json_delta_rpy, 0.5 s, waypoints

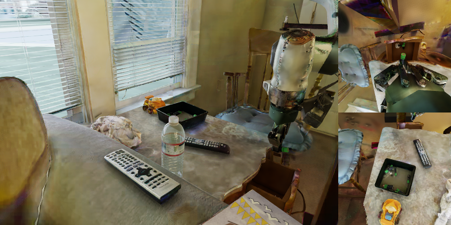R 279 75 69, -3 -20 -98, 14 97 -20, 13. Camera 222 786 449, 50 -77 -40, -83 -55 2

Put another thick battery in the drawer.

{"arm": {"position": {"x": -26.1, "y": -10.5, "z": -136.7}, "rotation": {"roll": 0.3, "pitch": -0.3, "yaw": -0.4}, "grip": 0.00}}
